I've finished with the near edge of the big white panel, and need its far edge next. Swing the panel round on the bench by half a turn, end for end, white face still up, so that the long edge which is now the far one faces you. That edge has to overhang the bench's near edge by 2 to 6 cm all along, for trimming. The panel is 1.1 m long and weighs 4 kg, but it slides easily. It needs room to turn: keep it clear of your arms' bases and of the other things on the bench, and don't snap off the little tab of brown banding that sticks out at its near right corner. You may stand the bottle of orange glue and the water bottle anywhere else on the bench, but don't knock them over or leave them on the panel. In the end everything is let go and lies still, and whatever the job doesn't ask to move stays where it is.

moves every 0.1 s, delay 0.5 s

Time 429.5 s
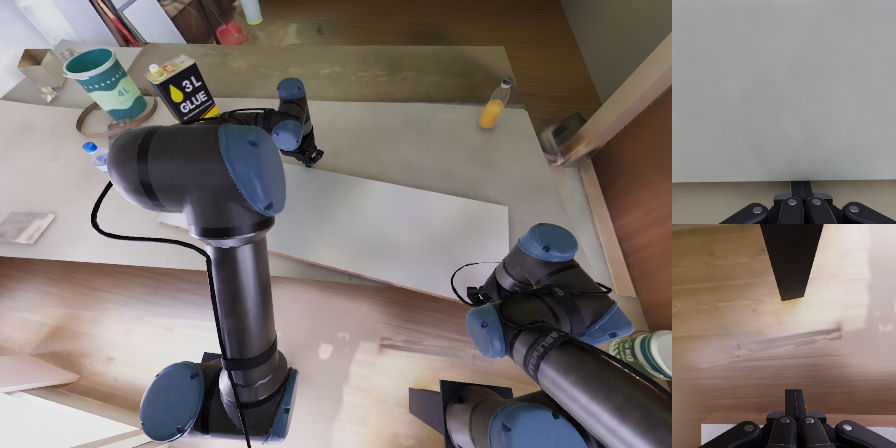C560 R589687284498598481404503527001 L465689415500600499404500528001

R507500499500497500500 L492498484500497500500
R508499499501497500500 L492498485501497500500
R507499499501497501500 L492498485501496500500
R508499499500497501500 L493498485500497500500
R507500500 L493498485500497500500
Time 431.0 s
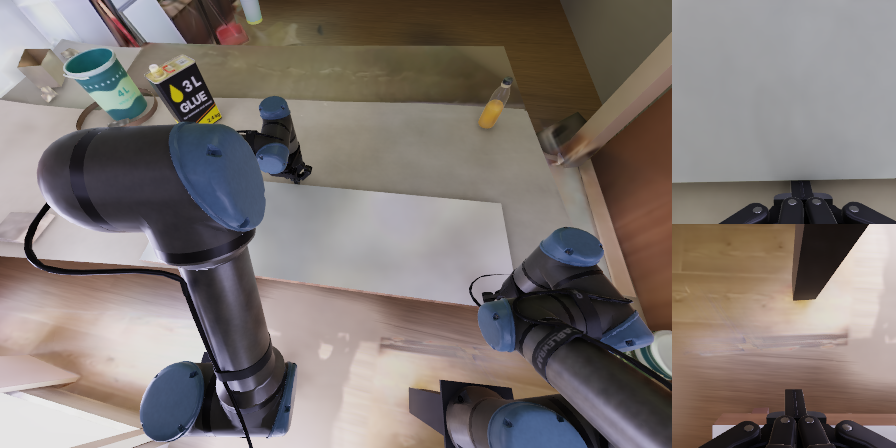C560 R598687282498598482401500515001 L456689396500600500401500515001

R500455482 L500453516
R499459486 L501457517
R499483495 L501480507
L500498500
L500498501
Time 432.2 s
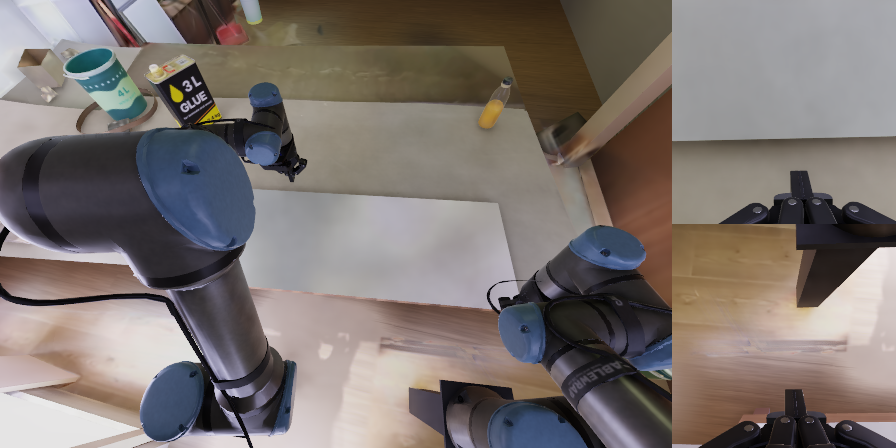C560 R600676277498598481401500512001 L454677394500600499401500511001

R500481513500499500540 L490481488500500500540
R499463526500499500540 L479462476500500500540
R499449536500499500540 L471449466500500500540
R499450535500500500540 L472451467500500500540
R499450535500500500540 L472451467500500500540
R499450535500500500540 L472451466500500500540
R499450535500500500537 L472450466500500500532
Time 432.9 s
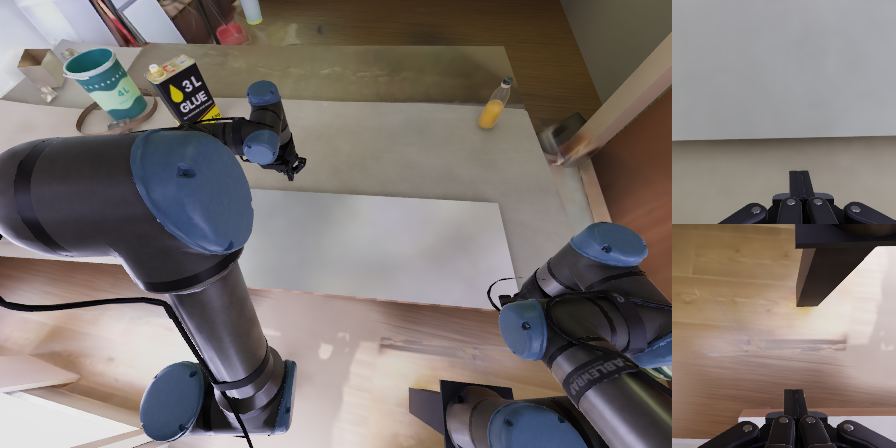C560 R600670282498598482401500511015 L451671391500600500401500511016

R499450535500500500525 L472451466499500500519
R499450534500500500513 L472451466499500500506
R499450535 L472451466
R499468522 L482468479
R500488509 L492487492
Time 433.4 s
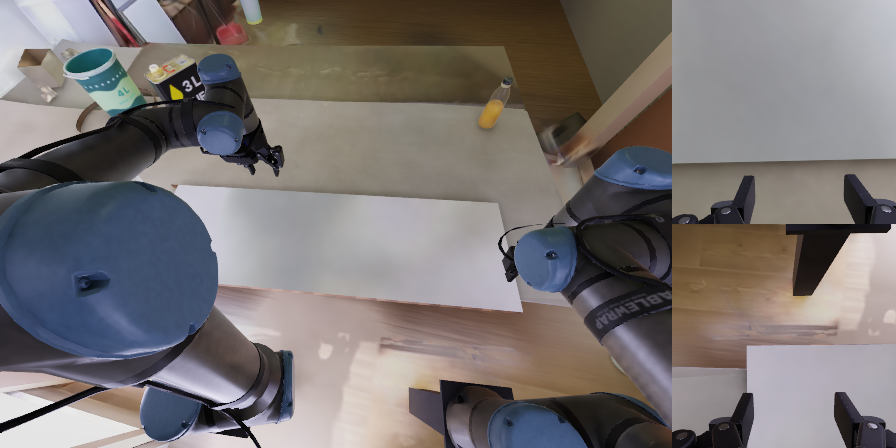C560 R599647298498598482401500511075 L438647376500600500401500511083

R500501498
hold
hold
hold
hold
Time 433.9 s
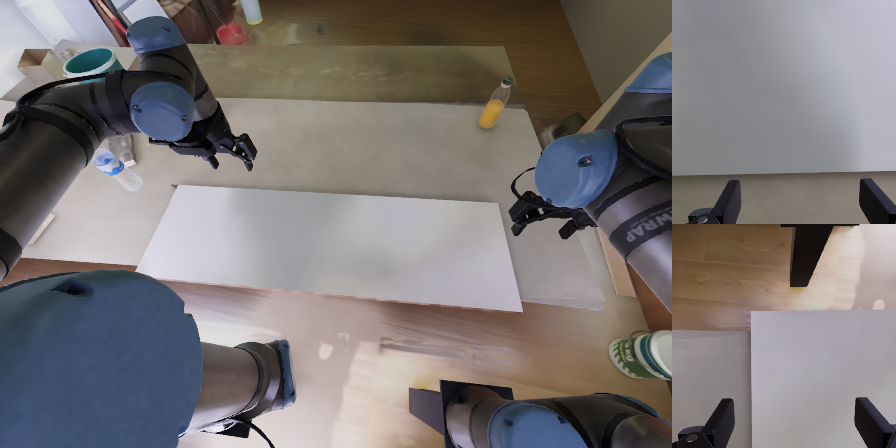C560 R599630310498598482401500511088 L429630365500600500401500511088

hold
hold
hold
hold
hold
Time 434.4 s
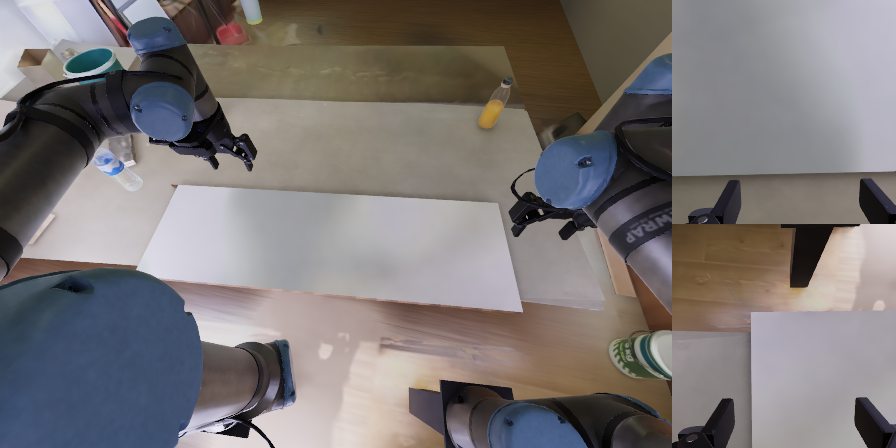C560 R599630310498598482401500511088 L428630365500600500401500511088

hold
hold
hold
hold
hold
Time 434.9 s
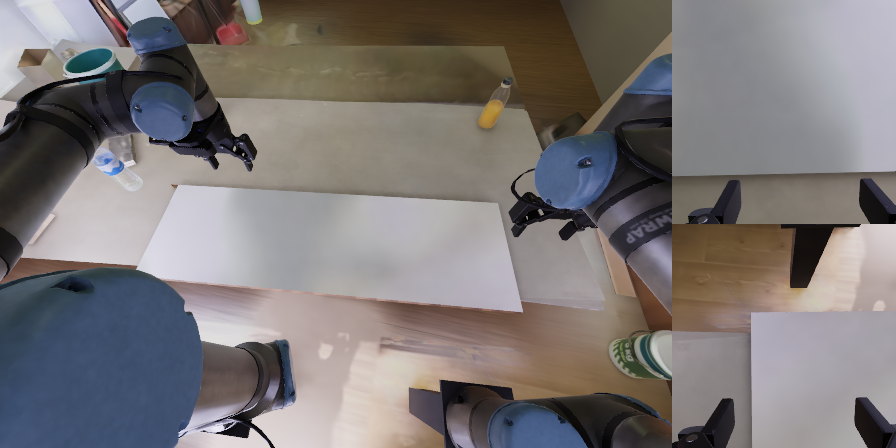C560 R599630310498598482401500511088 L428630365500600500401500511088

done
